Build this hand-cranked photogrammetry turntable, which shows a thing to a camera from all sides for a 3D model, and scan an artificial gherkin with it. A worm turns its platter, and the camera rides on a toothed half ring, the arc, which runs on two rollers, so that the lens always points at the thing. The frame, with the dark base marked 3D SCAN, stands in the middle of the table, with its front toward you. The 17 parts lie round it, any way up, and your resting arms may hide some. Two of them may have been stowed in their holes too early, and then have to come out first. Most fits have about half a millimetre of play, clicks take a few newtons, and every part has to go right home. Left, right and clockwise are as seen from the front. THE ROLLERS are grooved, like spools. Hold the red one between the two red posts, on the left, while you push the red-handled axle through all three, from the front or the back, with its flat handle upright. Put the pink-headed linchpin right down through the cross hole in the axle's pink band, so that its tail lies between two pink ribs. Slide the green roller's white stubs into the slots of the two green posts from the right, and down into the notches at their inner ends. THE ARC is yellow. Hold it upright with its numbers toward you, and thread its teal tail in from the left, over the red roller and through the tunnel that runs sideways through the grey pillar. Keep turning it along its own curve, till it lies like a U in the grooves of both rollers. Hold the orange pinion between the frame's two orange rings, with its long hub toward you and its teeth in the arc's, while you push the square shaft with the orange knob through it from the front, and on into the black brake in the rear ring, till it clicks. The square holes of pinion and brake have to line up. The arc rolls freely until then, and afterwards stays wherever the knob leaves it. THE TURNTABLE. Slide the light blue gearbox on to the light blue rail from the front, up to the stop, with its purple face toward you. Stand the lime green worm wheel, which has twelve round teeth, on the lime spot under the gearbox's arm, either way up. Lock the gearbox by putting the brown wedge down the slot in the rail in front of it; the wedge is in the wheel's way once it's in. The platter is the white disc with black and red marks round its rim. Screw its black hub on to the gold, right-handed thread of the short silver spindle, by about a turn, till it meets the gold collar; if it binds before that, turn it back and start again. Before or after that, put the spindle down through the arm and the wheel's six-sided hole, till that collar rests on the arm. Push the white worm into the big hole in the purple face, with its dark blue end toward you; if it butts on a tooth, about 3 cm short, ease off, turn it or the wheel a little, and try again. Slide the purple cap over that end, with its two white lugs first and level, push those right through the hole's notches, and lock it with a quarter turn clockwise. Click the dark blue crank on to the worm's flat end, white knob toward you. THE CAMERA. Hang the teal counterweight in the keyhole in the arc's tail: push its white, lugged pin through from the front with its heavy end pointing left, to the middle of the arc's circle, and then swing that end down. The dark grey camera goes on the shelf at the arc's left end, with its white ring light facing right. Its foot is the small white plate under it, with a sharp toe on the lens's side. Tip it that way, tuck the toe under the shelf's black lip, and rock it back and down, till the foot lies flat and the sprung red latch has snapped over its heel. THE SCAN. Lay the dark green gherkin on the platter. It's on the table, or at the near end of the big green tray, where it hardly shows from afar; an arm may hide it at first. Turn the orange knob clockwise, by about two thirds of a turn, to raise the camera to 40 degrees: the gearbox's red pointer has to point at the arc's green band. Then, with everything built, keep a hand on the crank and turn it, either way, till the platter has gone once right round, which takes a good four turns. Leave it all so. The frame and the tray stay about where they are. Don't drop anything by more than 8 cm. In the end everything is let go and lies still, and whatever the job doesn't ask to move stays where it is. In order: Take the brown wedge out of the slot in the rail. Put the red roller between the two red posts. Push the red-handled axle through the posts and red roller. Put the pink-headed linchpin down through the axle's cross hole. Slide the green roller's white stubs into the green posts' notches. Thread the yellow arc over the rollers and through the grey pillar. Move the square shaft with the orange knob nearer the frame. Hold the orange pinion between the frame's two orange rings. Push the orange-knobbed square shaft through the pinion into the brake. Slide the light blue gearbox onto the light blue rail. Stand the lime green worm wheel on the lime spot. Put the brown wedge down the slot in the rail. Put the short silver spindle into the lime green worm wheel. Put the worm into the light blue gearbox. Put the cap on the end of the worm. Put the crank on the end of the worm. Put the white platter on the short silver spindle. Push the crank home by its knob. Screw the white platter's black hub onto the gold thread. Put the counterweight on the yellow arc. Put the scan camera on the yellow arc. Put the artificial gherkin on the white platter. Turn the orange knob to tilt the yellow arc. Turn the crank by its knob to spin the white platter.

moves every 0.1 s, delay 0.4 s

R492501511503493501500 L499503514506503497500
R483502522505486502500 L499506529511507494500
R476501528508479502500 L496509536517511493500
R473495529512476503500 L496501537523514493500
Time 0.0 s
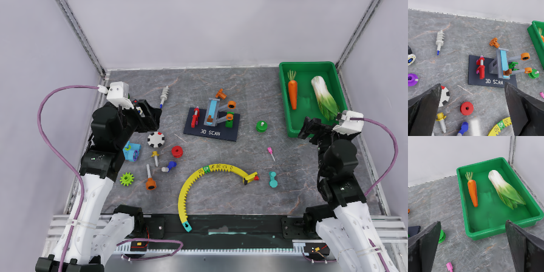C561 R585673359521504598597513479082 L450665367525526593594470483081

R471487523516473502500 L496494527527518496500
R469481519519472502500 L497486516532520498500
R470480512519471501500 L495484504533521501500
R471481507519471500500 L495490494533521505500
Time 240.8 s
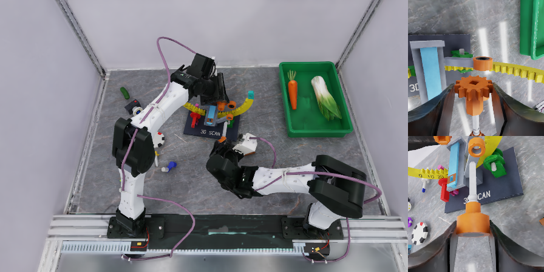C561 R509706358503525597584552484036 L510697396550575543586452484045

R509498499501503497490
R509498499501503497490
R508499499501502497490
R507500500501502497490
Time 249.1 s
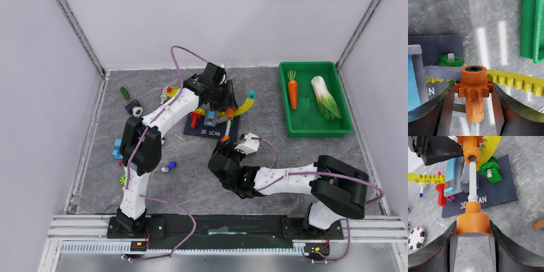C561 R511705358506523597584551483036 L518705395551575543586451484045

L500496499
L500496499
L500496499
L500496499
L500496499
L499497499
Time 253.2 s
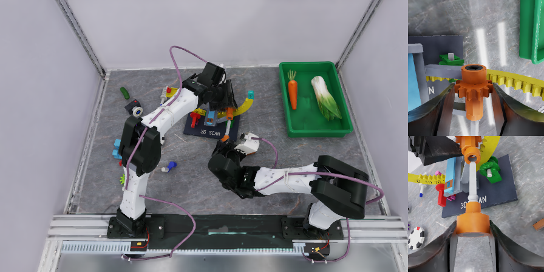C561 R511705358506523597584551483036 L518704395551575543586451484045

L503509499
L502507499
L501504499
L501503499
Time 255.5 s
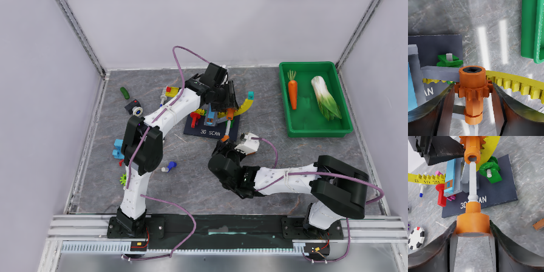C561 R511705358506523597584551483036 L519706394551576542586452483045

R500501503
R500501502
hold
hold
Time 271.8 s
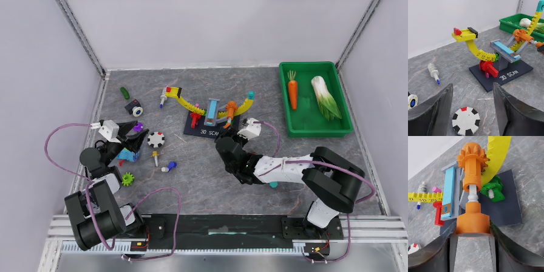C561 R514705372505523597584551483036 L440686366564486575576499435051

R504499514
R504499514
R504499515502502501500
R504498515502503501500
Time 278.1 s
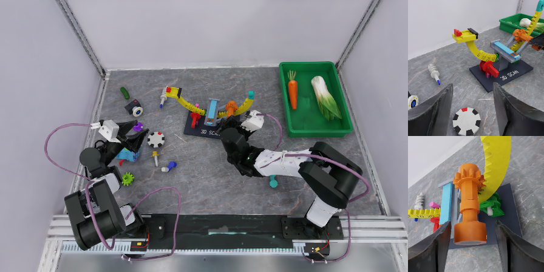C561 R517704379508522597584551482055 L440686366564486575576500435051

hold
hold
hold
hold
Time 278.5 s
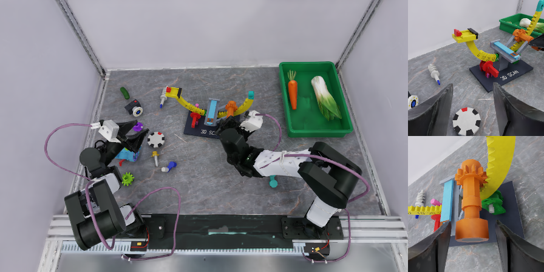C561 R516705379507522597584551483055 L440686366564486575576500435051

R498499491500499500500 L501495512496497494512
R495498481 L502491525491495488512
R496496473 L500490534487492483509
R501494468 L498495536482489480500
R519482479498501500500 L494503532480488480500
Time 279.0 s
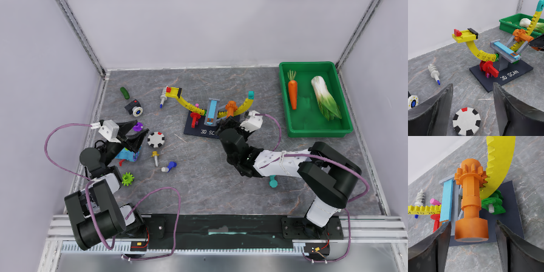C561 R516705379506522597584551483055 L440686367564486575576500435054

R531470490498500500500 L494507527480488482500
R538465498497499499500 L494508524482489484500
R540467501497495499500 L496509521483490486500
R540476501495491496500 L496509520484490487500
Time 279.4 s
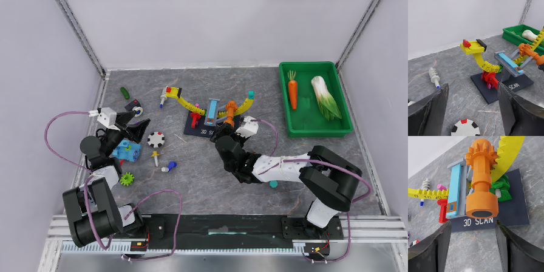C561 R511704371501523597585551487055 L440681376557485581579484441062

R538482500495488494500 L497509519484491487500
R537483500497485494500 L497510518484490487500
R535484500499482495500 L497510517484490488500
R531487499500481495500 L498510515485491489500
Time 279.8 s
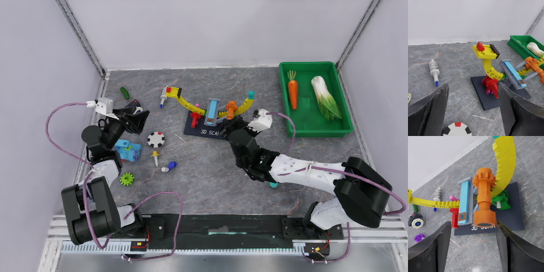C561 R521689372498521598582556490055 L438683382548492588581466453062

R529486500504479496500 L498511516483490488500
R526485501507477496500 L497514516482488488500
R517492499506481496500 L499512512485491490500
R514489499510480496500 L498514511484489490500
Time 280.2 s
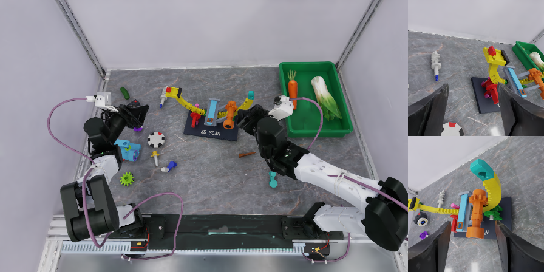C561 R534679374488520597583556499055 L436685387539500592581452466062

R513484499515479496500 L497516511483488490500
R522483500519479494500 L497517511481486489500
R527480500523480493500 L497518510479485489500
R522482494525479491500 L496521507478484490500
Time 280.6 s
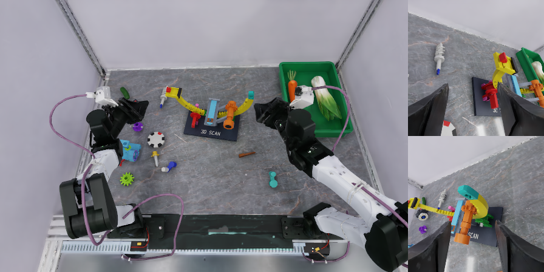C561 R543676376475516595583554513055 L435688391530510595578441481062

R519485490526479489500 L496522505478483491500
R519493486526480486500 L495524501478482492500
R519498483526482484500 L495525498477482493500
R518509478525483482500 L494525495478481494500
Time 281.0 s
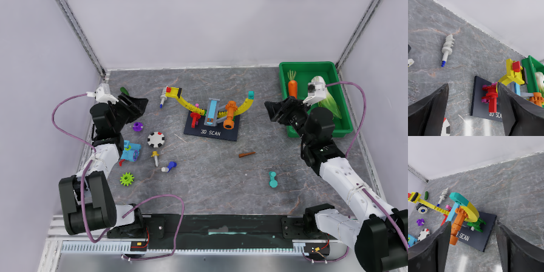C561 R554674379463505593583547531055 L433692395520525595574432503062

R516516473524485481500 L493524493478481495500
R508521467522487482500 L494523491480482497500
R501524464521489483500 L494521489481483498500
R496522465519491485500 L495518489484485499500
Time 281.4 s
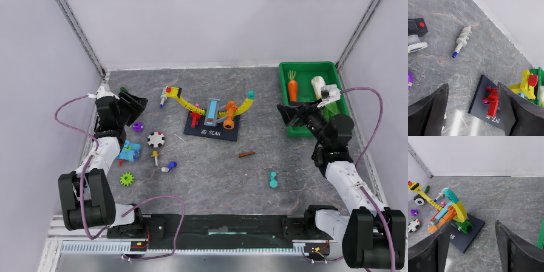C561 R562676376450493587582530549055 L432698395507544590567431529062

R497512476515494489500 L494518486483484500500
R499501486511497492500 L493518484482482501500
R500493493509499495500 L492518481481481503500
R502496495505500497500 L491518477480480504500
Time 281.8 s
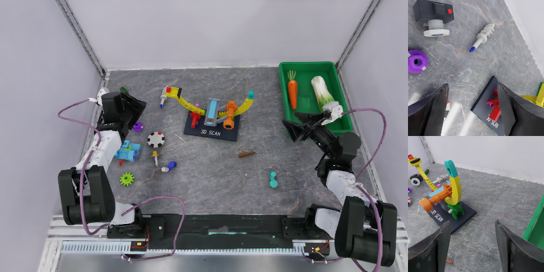C561 R565686367440489579579511561055 L430703393495559580559437551062

R503498496503501498500 L489518473480479506500
R503500496 L487517470479479508500
R502500497 L486515467480479510500
R501501498 L485513466480479512500
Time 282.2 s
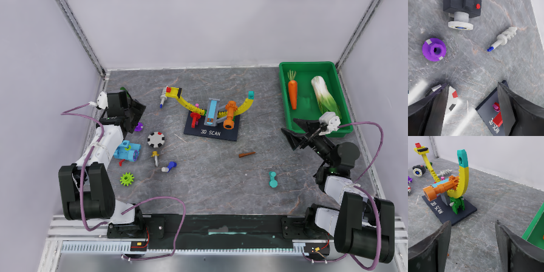C561 R564686365437486576577502564055 L428707390482571568550448569062

L484510463481480515500
R501502500 L484508462481480517500
L483507463483482518500
L484505465485484518500
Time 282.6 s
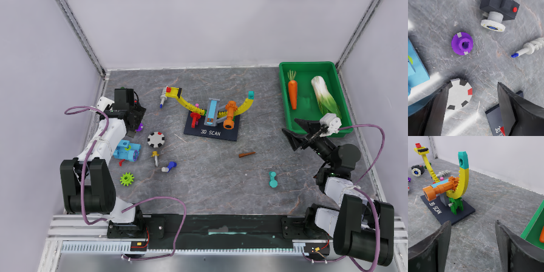C561 R564685364437485576577499564055 L425711383467580549539464585062

L485503469487486517500
L487503474490489516500
L490502479492491515500
L491503481494493514500
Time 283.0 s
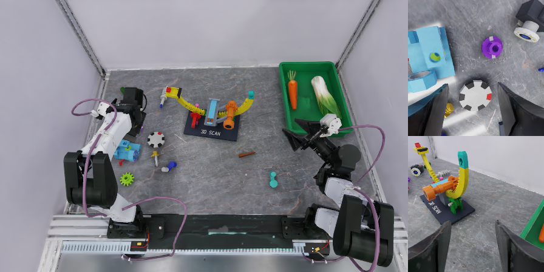C561 R564686364437485576577499563055 L422713375451582530529483594062

L493503483494494513500
L493503485495495512500
L493503485495495512500
L494502486495497511500
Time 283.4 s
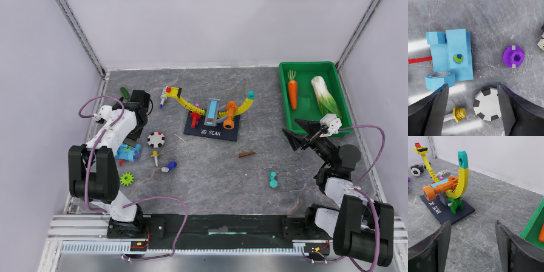C561 R564686364437485576577499563055 L420715370440578519522493597062

L495500488496498509500
L495498490497499507500
L495498491497500507500
L495498491497500506500
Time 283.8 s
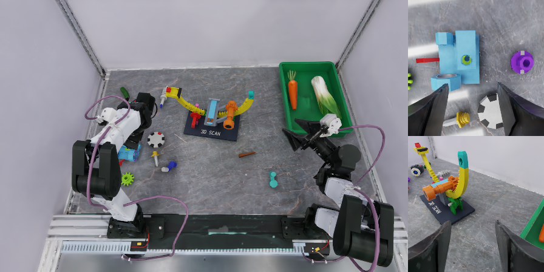C561 R564686364437485576577499563055 L419717368435574515517496598062

L496498491497500506500
L497499492497500505500
L498500493497500504500
L498501495498500502500
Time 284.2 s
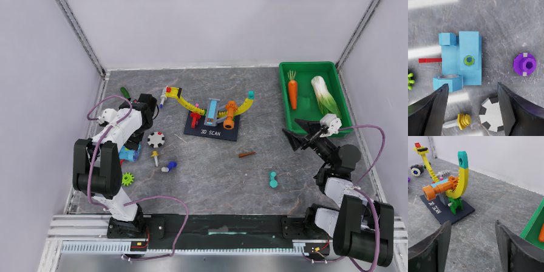C561 R564686364437485576577499563055 L419717368433573514516496599062

L498502497
L499502498
L500502499
hold
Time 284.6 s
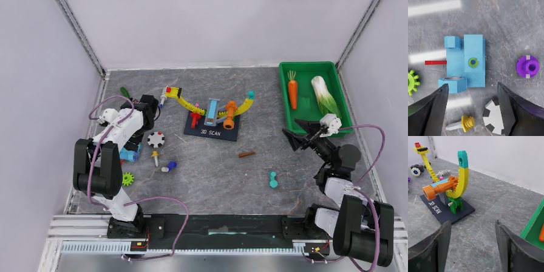C561 R564686364437485577577500563055 L418716366430570513517499599062

hold
L495507502499500499485
L490513504499500499485
L491513505500500499489
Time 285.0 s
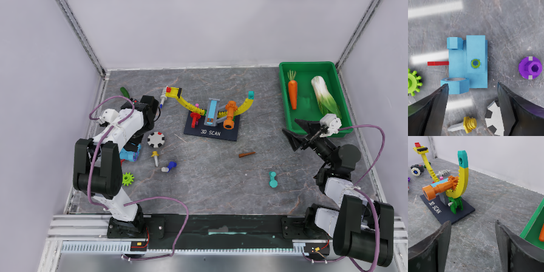C561 R564686364437485577577500563055 L418716366430570512517499599062

L489514508
L490512510
L492509510
L492509510
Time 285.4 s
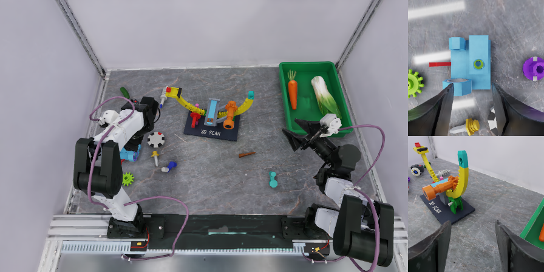C561 R564686364437485577577500563055 L416719365429570510516502599048

L493507510
L493508509
L493508508
L493508508
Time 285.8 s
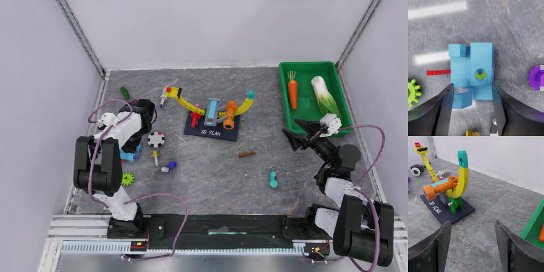C561 R564686364437485577577500563055 L414722365429570510516502599048

L493508508
L494507507
L496504507
L498502507
